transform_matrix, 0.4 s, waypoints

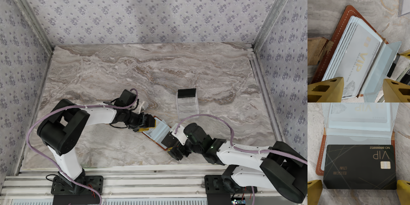R 176 -101 25, 40 52 -75, 80 -60 1, 84. L 241 13 36, -6 -71 -70, -6 -70 72, 41. Camera -166 -7 970, 50 0 -87, 0 -100 -1
right matrix: 0.445 0.799 0.404 0.176 0.608 -0.601 0.519 -0.101 0.657 0.015 -0.753 0.025; gripper: 0.084
left matrix: 0.997 -0.061 -0.055 0.241 -0.082 -0.695 -0.714 0.013 0.005 0.716 -0.698 0.036; gripper: 0.041

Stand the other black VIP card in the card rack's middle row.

right matrix: 0.445 0.801 0.401 0.180 0.609 -0.599 0.520 -0.099 0.656 0.012 -0.754 0.030; gripper: 0.081
left matrix: 0.996 -0.054 -0.075 0.236 -0.091 -0.709 -0.699 0.003 -0.016 0.703 -0.711 0.050; gripper: 0.042
